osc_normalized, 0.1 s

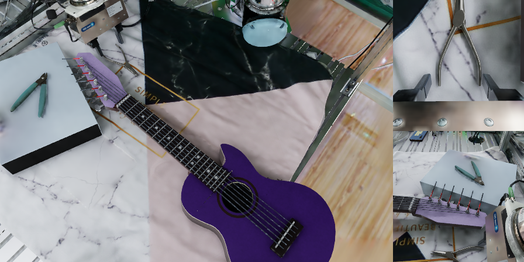R 404 -223 16, 3 31 -95, 99 -12 -1, 64. Camera 795 335 758, -40 -24 -88, -61 79 6

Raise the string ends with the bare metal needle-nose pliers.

[0.000, 0.000, 0.000, 0.000, 0.000, 0.000, -0.17]
